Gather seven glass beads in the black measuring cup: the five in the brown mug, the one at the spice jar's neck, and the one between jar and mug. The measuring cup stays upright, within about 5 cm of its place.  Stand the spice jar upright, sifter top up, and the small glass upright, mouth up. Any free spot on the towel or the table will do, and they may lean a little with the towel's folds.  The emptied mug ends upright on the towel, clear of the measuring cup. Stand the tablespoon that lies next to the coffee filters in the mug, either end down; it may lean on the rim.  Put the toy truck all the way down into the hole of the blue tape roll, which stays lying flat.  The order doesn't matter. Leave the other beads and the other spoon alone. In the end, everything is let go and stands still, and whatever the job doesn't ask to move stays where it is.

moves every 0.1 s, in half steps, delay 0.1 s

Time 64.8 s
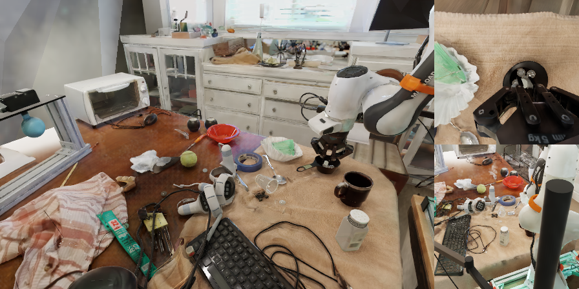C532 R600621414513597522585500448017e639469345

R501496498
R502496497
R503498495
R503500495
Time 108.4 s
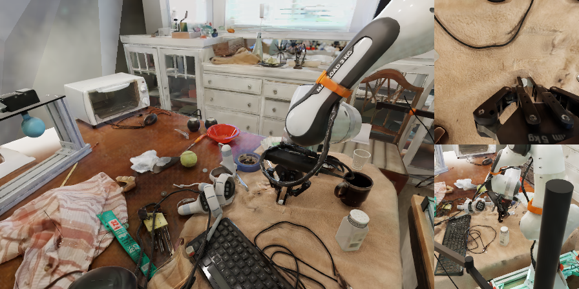C532 R548628371486597478415499553017e614475338

R506512492
R506512492
R506512492
R506512492
R506512492
R506512492
R506512492
R506512492
R506512492
R506512492
R506512492
R506512492
R506512492
R506512492
R506512492
R506512492
R507498493
R511482495
R531470511
R553458529
R556454531
R573446542
R582442546
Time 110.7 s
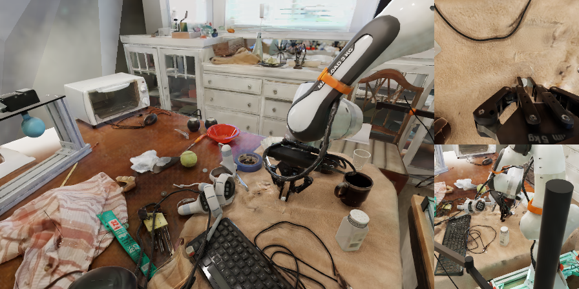C532 R552627375486596478415500553017e616474338

R590438549
R573442535
R574442533
R576444534
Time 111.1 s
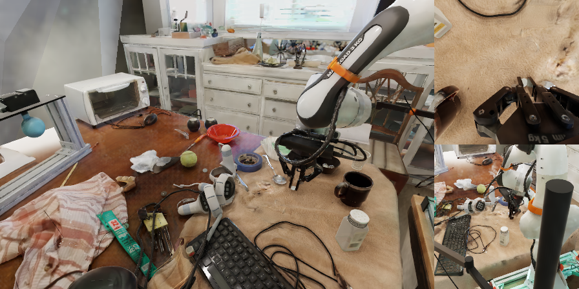C532 R561623383486596478416500554017e621472339

R584444540
R573448532
R576450534
R577450535
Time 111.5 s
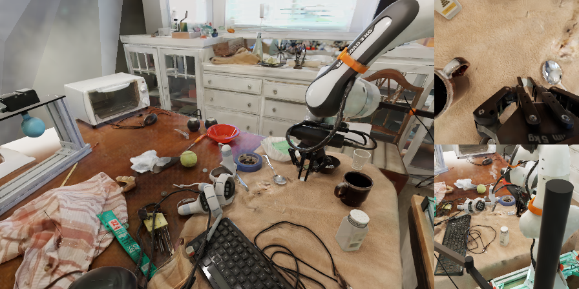C532 R570620390486596478415500553017e626470339

R585450543
R571454531
R571456534
R574460538
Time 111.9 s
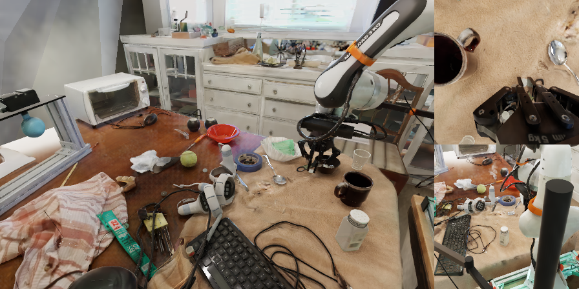C532 R580617397486597478415500553017e630469340

R580462546
R581470552
R573476549
R563482542
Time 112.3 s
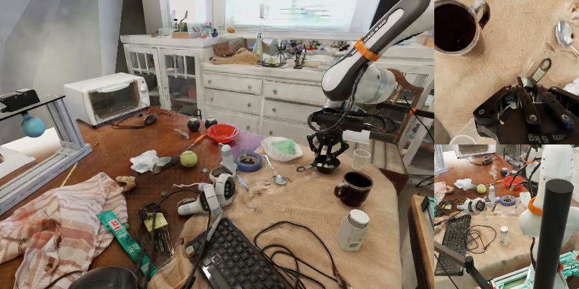C532 R590616404486597478415499553017e633469341

R544484527
R536494522
R529500517
R527502518
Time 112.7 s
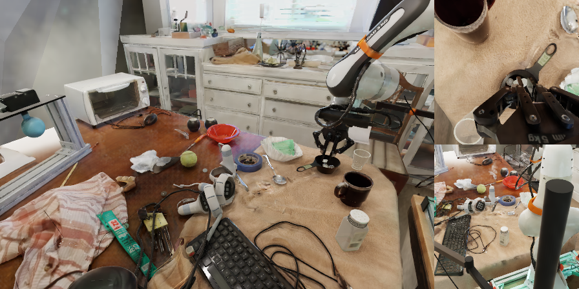C532 R596616409485596478415499553017e634469343

R527502518
R522498517
R518498512
R513500509
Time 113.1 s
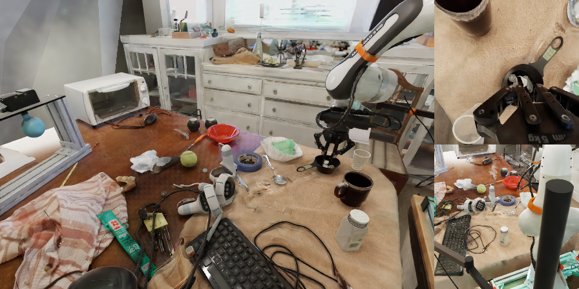C532 R598618411486596478415500553017e633471345

R510502507
R507502507
R506498509
R504492508
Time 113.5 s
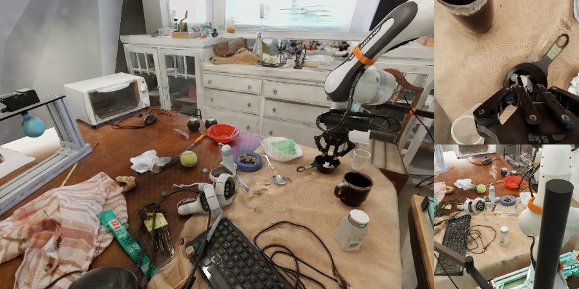C532 R599621410487596477414501552017e632472347

R503488509
R503486509
R503484509
R502484508
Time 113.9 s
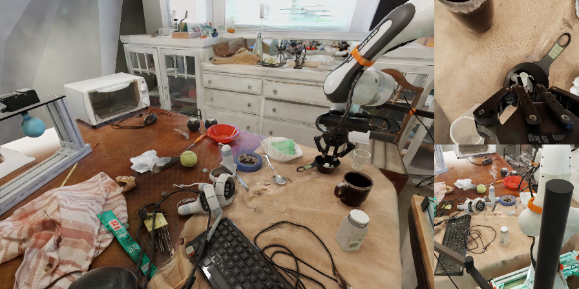C532 R599621411487596476414502552017e632472347

R503486507
R503488502
R501488498
R501490496
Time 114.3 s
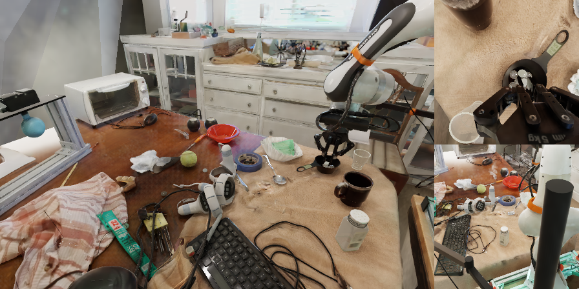C532 R600620412487597477414501552017e632472347

R499490494
R500494493
R501496491
R502500489
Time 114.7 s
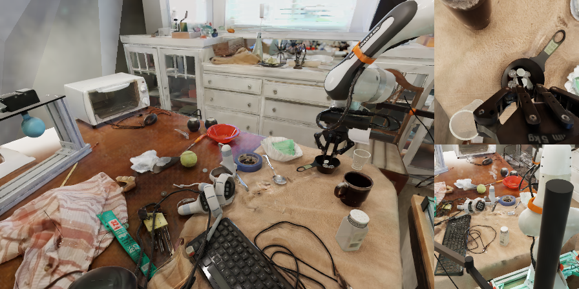C532 R599619413486597478415500552017e632472347

R503500492
R502500494
hold
hold
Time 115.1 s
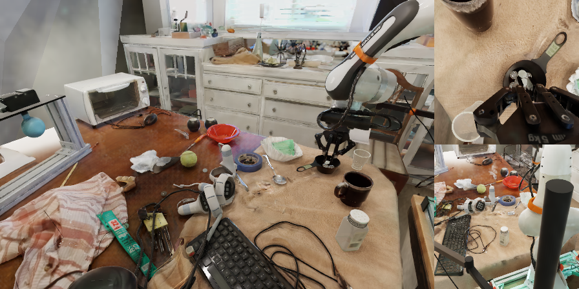C532 R600619412486596477415500552017e633471346

hold
hold
R500500500501500498514
R500500500501500498511
R502498501501500498511
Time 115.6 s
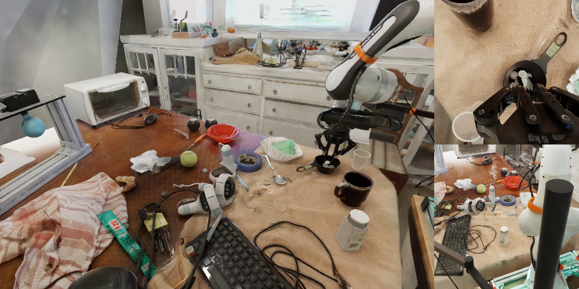C532 R600619411486596477415500552021e633471346

R501496503
R501484503
R499474504
R487466501504492498500
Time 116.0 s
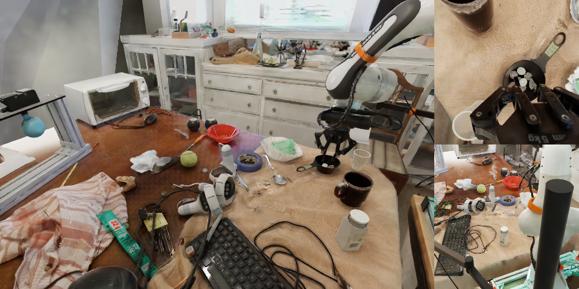C532 R599618412486596478415500552028e633471345

R473462497508486496500
R449464490513476495500
R427470482516468494500
R435480483514472493500
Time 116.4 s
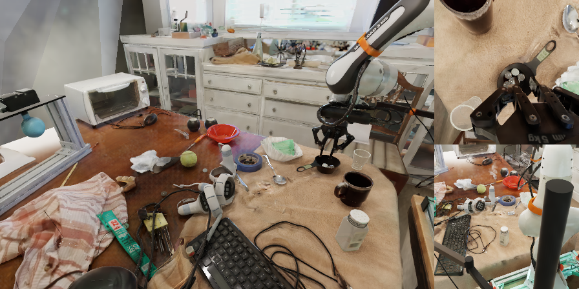C532 R595613411488597480410498544028e634469342

R427492487517472492500
R423502492519470493500
R430506496519472493500
R422510498521470495500
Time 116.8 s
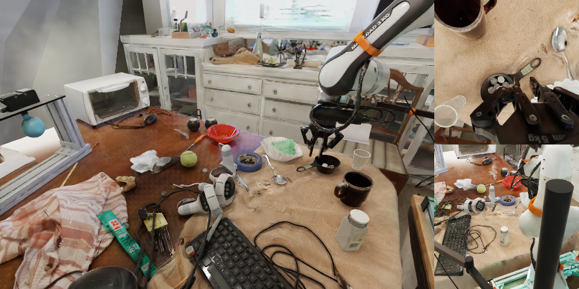C532 R583610408493599485404497528028e633468339

R414514502521468495500
R418516507521472495500
R413522511521470495500
R414526517519472493500
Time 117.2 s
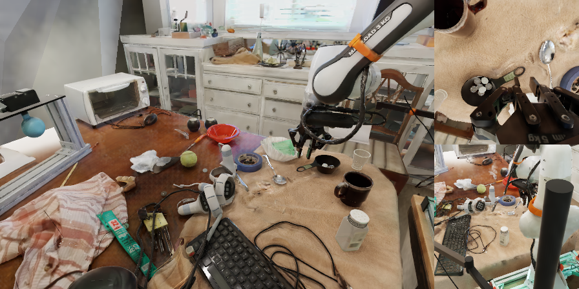C532 R572610405496600493401496512028e630469337

R417528519518474495500
R425528522515478496500
R434526523512480496500
R444524522512484496500
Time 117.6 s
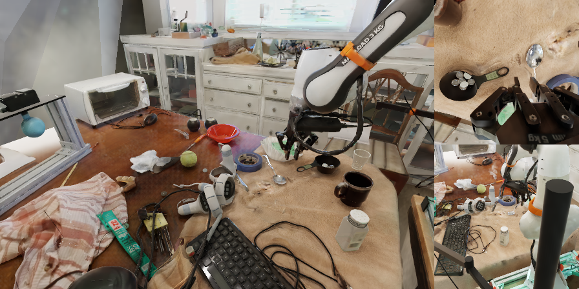C532 R562610405498600499400498498028e625470338

R451522523511488498500
R459522521509490497500
R463522519508492498500
R464520517507492497500
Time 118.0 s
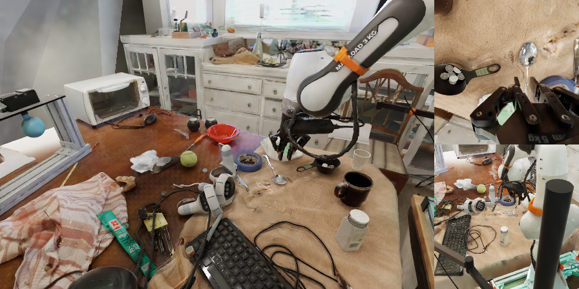C532 R557611406498600503400499491028e622472338

R464520517508494498500
R463520516508492498500
R466520515507494497500
R471520514506496499500
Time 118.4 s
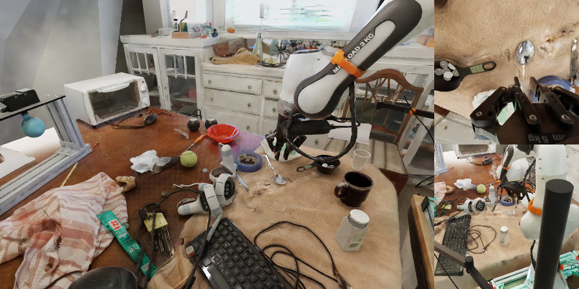C532 R554611406499600504401499487028e621472339

R478520514
R483520515
R484518513
R484518513
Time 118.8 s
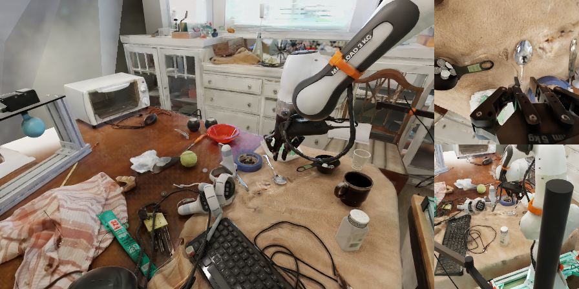C532 R553612406499600505401499486028e620473339

R485518512
R490514508
R494508506
R498502503
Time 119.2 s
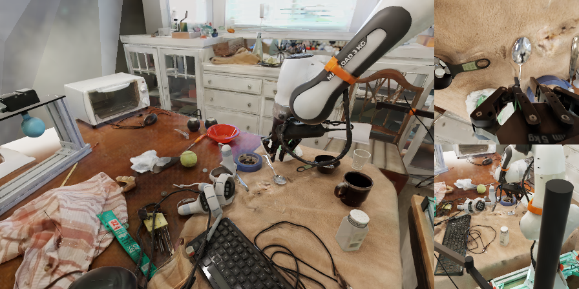C532 R551614408499600507401500486028e618474340

R501496503
R503494499
R504494498
R504496498
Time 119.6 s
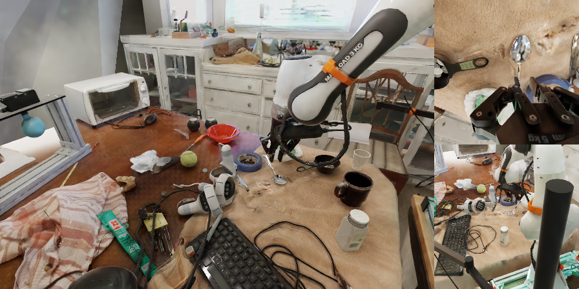C532 R551615408499600507401500486028e617475341

R505496496
R505496496
R503496495
R503496495
R503496495
R503496495
R505496496
R505496496
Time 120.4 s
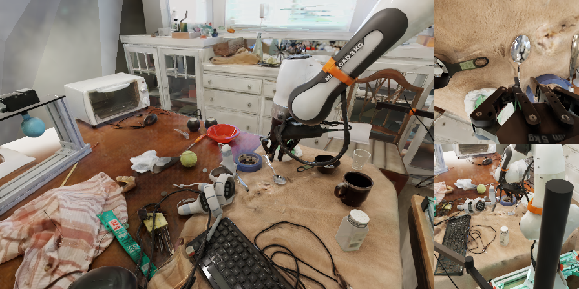C532 R551614408499600507401500486028e617475341

R504498498
hold
hold
hold
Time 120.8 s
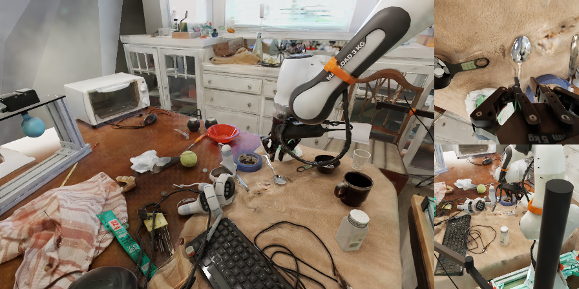C532 R551614408499600507401500486028e617475341

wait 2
R502520501
R501538503
R498538503
R494546508
R491550510
R488552511
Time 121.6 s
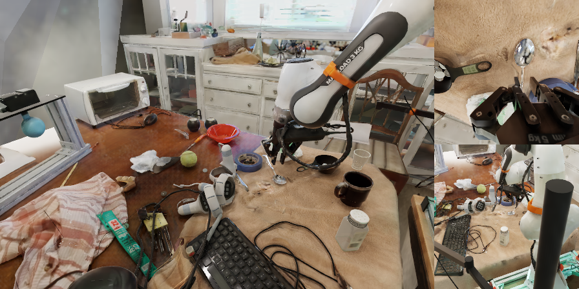C532 R553617407500600506401501486028e616475341

R488546511
R485542512
R485536512
R484534513
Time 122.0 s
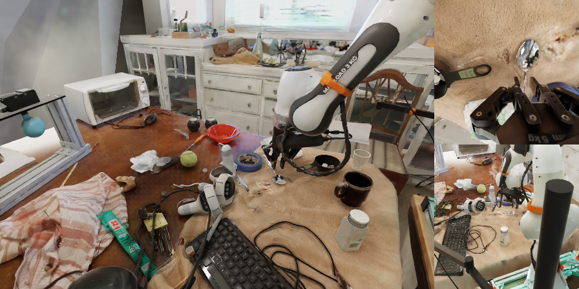C532 R553622407500600506401501486028e614477343

R482528512
R482530512
R481532514
R481530514
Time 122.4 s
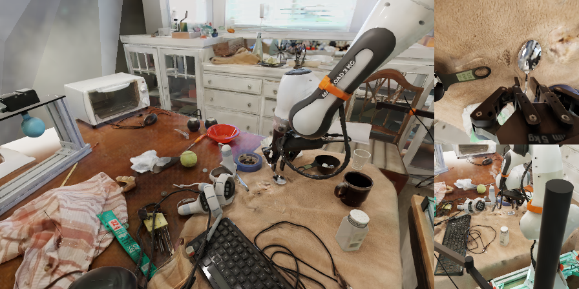C532 R554624407501600506401501486028e613478344

R481526514
R481522514
R481518514
R482516512
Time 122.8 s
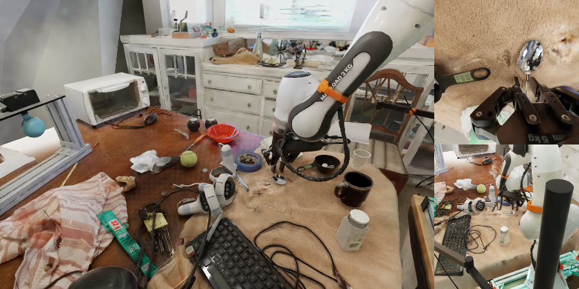C532 R553626407501600507401501486028e612479345

R483516510
R490512508
R495508504
hold
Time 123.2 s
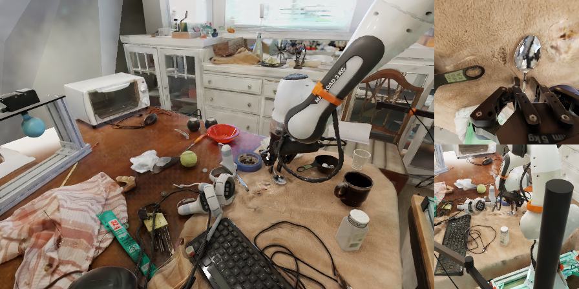C532 R551627409499600507401500486028e610481346

hold
hold
hold
R500500500500500500473
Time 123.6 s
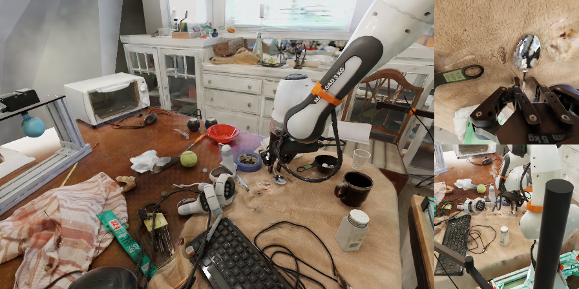C532 R551628409499600507401500486028e610481346

R500500500500500500473
R501498498500500500476
R498498492500500500486
R499498490498500499493
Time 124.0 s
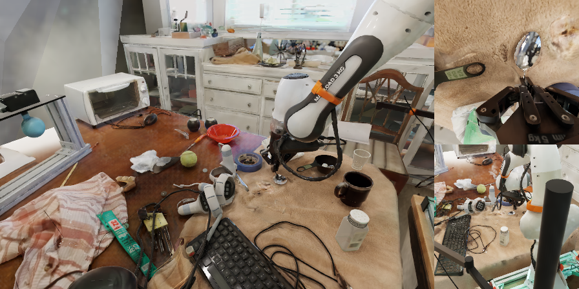C532 R552627410499600507401500486008e611481346

R499498490498500499493
R501498491499500497493
R501498491
R501498491
R501498491
R503498492
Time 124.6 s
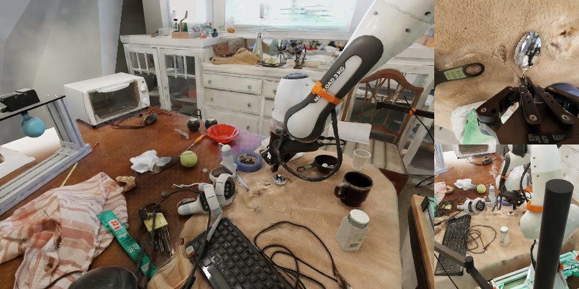C532 R551627410499600507401500486008e610481346

R504488491
R505476486498502499493
R507470468494502498493
R508466452488504499493
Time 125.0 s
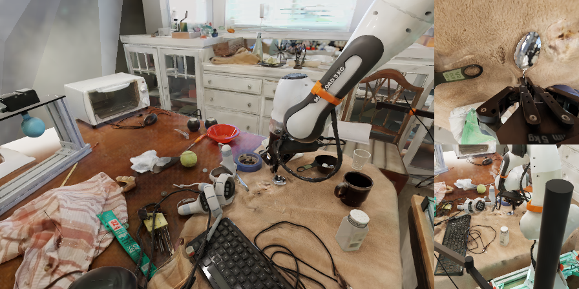C532 R551627408499600506401500485008e610481345

R511456433484506499493
R516448419480508501493
R529426404474508502493
R540406394470510502493
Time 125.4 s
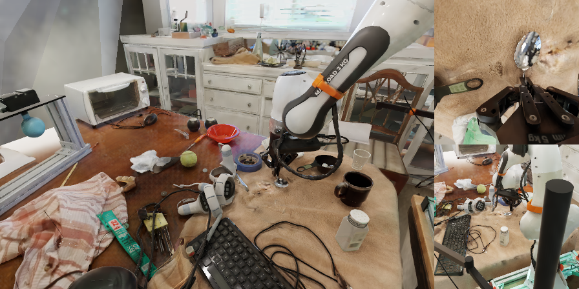C532 R551624400501600498401501487008e613478343

R560386393464508503493
R574374398460508502493
R590370406457510503493
R597372413457510503493
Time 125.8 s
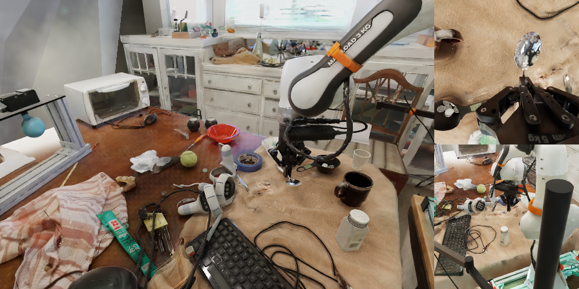C532 R556612384503598479400501492008e623471336

R604376418456512504493
R606380422456512504493
R610386427456512504493
R610390430454514503493
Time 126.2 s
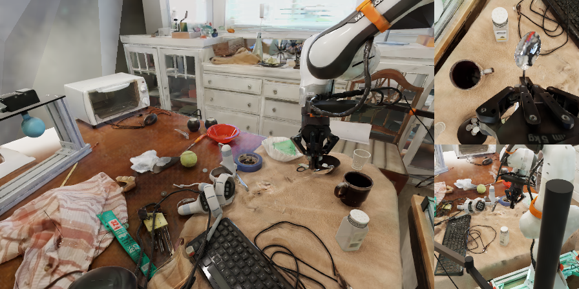C532 R570595372502590456400501498008e636465330

R610400434453514505493
R606408439452516504493
R595432448454516503493
R586454459457514503493
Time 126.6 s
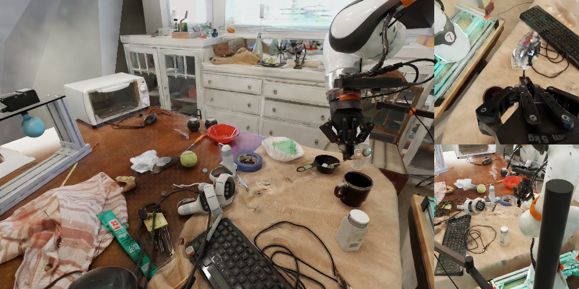C532 R585581363499575434400502503008e645463326

R568482471462512503493
R554502481466512501493
R541534494473510501493
R531560504476508500493
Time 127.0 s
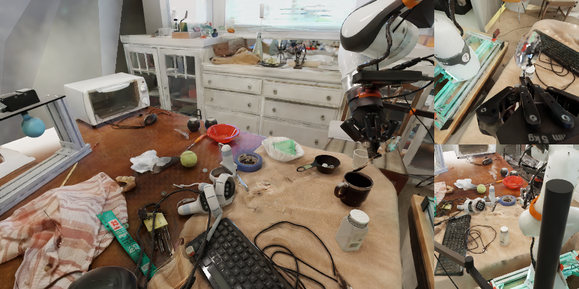C532 R596577358495562421400503508008e646463328

R521572512483506500493
R514572514490504501493
R507564522
R503546524
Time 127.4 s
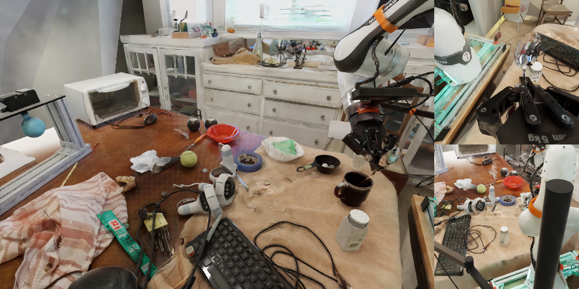C532 R599587357494554416401504509008e641466336

R500536524
R502530523
R502526523
R503524521
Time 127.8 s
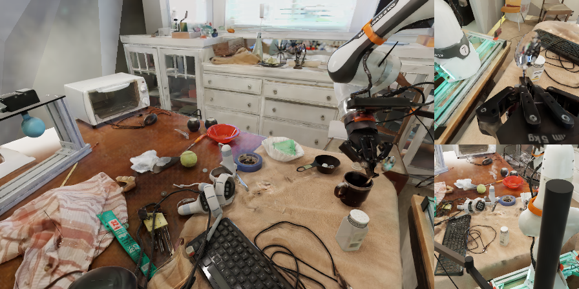C532 R599593358495554416400504509008e637468340

R502520518
R502520518
R502522518
R502522518
